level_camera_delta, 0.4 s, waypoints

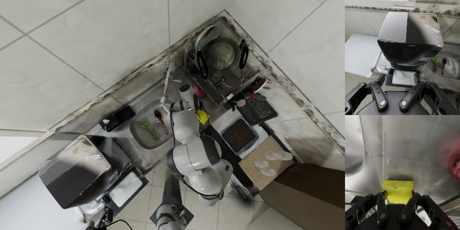R 209 1162 199, 38 87 -31, 61 2 79, 68. L -346 772 -354, -40 86 31, 65 3 76, 90. Camera 1315, 0 99 16, 100 0 0

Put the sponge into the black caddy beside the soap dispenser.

R402406432524497528459
